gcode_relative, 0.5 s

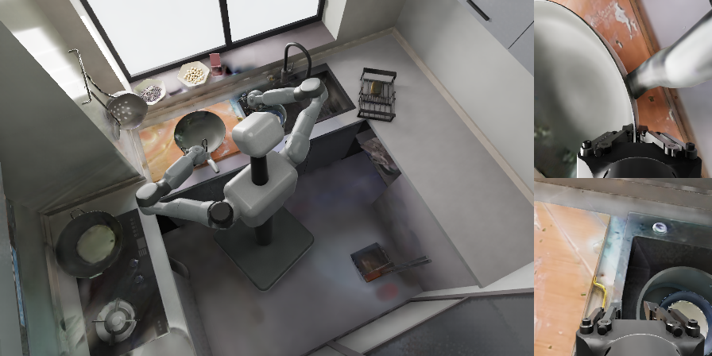R 537 -409 105, 40 -13 -91, -18 -98 6, 33. L 526 39 106, 47 -19 -86, -61 63 -48, 6. Camera -395 335 1776, 28 -27 -92, -69 -72 0

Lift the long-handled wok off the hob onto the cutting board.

T1 G91 G1 X0.0 Y0.0 Z0.0 A0.0 B0.0 C0.0 S34.5
T2 G91 G1 X27.4 Y-56.9 Z-22.2 A-0.3 B0.3 C-1.5 S0.0
